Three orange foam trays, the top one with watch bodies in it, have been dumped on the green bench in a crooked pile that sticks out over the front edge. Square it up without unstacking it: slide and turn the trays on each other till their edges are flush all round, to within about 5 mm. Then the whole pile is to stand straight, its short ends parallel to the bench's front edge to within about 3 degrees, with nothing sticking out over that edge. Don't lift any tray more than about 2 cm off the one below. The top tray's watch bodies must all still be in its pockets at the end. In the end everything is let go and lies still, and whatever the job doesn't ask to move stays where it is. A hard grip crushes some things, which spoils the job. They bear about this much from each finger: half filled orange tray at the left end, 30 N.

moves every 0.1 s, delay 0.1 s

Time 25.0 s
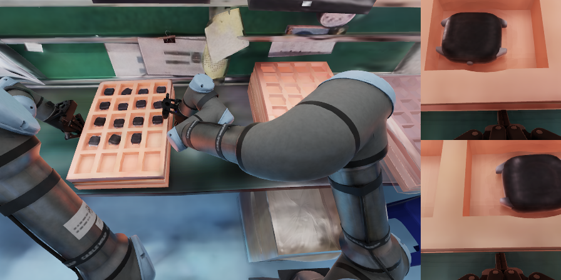C557 R462689380457590499496500600000 L372689376543590502504500400000

R519487498500500503514 L485488496500500497514
R530477496500500504507 L474479492500500496507
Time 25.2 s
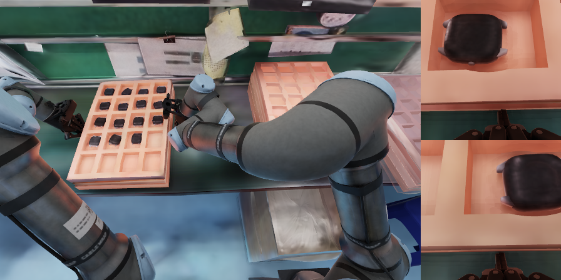C557 R463689379456590498496500600000 L372688376544590502504500400000

R539460487500500506525 L465463483500500494524
R547447480500500508525 L459449475500500492524
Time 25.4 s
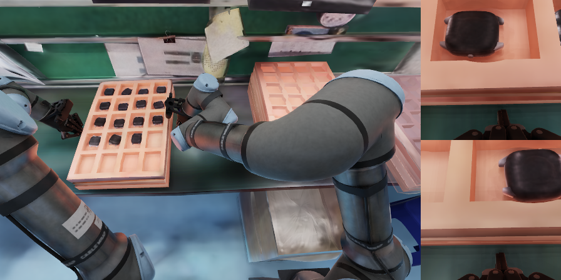C557 R467685378455589498496500600011 L368686375545589502504500400009

R548436471500500509536 L459435467500499491538
R547428465500500510539 L461427462501499490537
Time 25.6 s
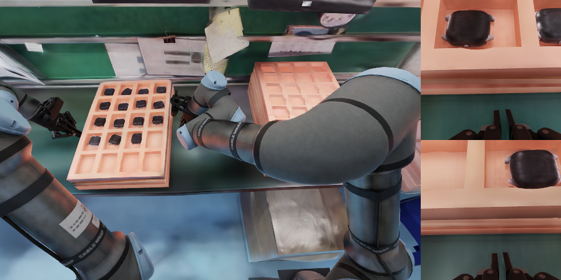C557 R472679376452588498496500600019 L363679372548587501504500400017

R542423461500500510540 L466422458501499490540
R538420458500500510540 L471419456501500490540
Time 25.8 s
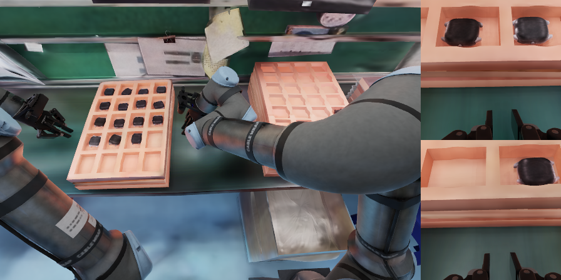C557 R477670371448586498495500600038 L358670367552585502504500400035

R531422458500500509540 L477420457501500491540
R525424460500501509536 L483423459501500491537
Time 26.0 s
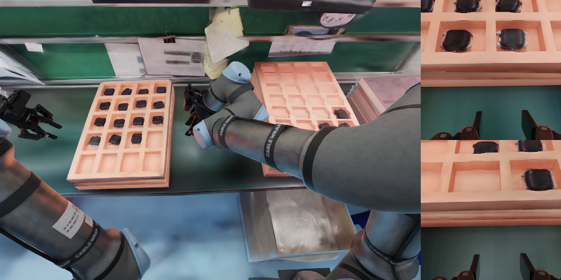C557 R481663367446584498495500600052 L356663363555584502504500400050

R518435466500501508531 L489434465501500493534
R513445472499501507524 L493444471500500494525
